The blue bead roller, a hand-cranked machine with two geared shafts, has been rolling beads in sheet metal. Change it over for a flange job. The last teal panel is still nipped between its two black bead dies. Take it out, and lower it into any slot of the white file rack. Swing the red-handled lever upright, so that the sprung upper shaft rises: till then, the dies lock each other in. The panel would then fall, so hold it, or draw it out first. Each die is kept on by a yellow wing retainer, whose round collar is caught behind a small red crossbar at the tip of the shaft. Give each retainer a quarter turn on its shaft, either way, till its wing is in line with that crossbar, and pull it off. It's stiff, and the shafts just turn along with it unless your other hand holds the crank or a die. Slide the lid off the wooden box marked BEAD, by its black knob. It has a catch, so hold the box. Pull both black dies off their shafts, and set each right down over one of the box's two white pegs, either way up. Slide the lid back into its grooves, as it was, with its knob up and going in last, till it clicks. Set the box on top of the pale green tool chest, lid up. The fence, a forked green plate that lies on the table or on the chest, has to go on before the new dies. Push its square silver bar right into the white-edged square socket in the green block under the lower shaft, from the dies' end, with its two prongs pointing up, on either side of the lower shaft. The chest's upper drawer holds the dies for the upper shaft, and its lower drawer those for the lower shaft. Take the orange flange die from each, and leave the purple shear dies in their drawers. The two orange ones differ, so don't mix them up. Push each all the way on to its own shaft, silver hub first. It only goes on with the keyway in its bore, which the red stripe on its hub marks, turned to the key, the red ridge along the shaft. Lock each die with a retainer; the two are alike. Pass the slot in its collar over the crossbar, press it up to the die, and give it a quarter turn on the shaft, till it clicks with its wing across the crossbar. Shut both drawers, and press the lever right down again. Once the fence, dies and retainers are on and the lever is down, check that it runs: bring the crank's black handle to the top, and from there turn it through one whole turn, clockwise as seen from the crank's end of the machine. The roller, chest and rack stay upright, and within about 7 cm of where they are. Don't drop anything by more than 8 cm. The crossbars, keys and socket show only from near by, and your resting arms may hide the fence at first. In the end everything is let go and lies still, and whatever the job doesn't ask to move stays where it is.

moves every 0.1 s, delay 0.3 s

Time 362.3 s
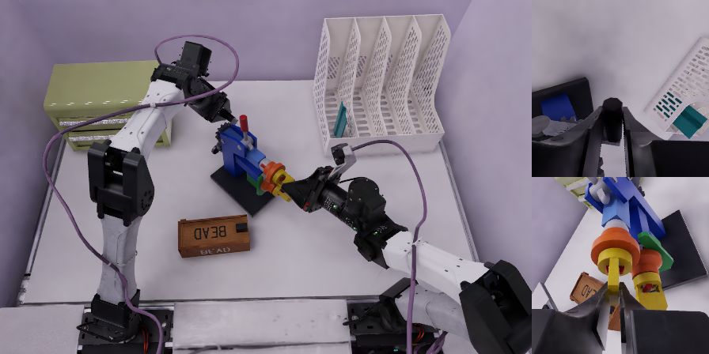C559 R518693357428513568559563550009 L478701415521585548561450562019

R498501499
R498501499
R498501498499500502518
R498501499499500502518
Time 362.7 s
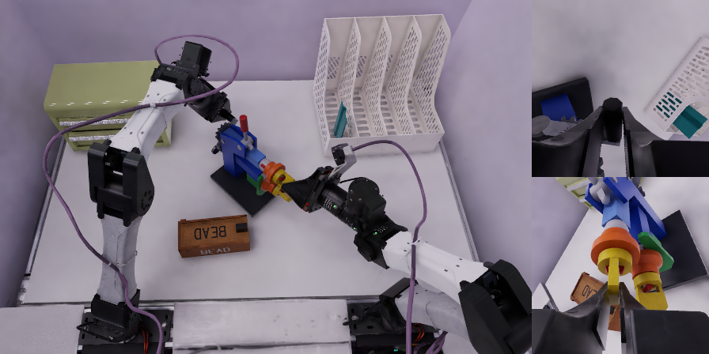C559 R518694357428513568559563550009 L478701415521585548561450562019

R498501498499500502516
R498504498
R499505497
R499506497
R500507497
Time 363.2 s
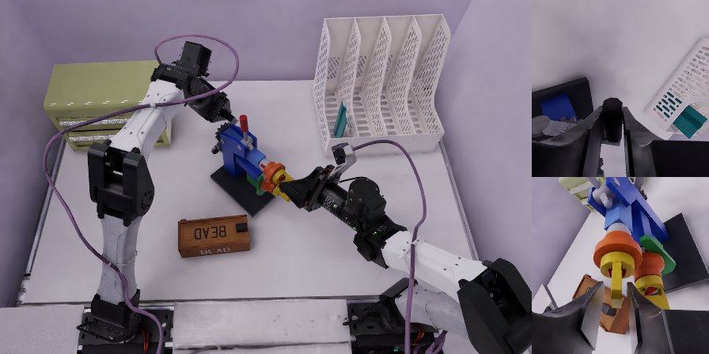C559 R517692358428511568558564551025 L478701415521585548561450562019

R502506496498500499508
R505506495499501498508
R512503488499501499507
R519500481
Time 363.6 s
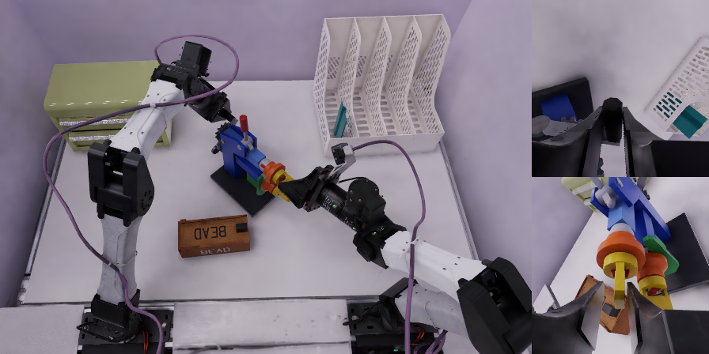C559 R517692357427511568557565551026 L478701415521585548561450562019

R525493475500499495510
R527489475500498491509
R521481485500494479519
R514474493499491468513
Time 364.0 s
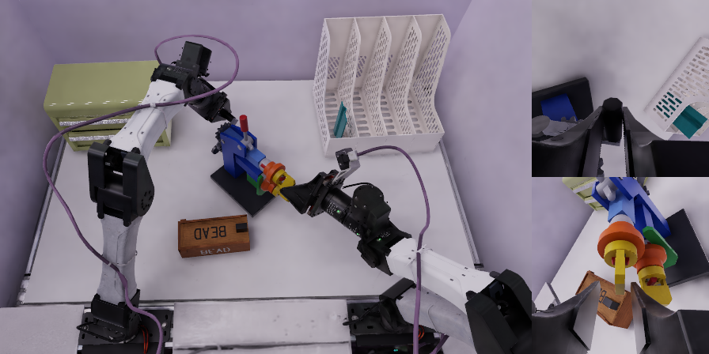C559 R519692353427509568556565551034 L478701415521585548561450562019

R494469509496488459509
R481477517492487453500
R470494527487487449500
R466503530486488448500
